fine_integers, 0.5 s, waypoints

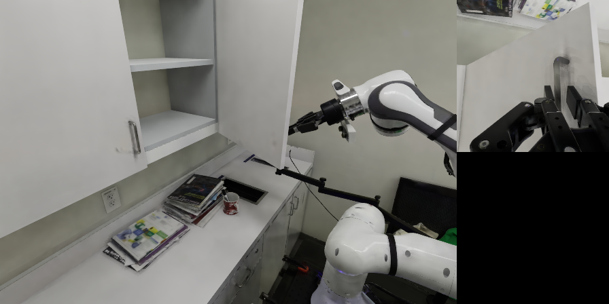R 266 -130 606, 81 28 -52, -33 94 0, 22. Camera 25 597 866, 52 -75 -42, -82 -57 0
26649,-13000,60615,-3495,20907,2020,2235

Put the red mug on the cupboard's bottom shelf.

21049,-5936,60735,-3117,22192,1534,2231
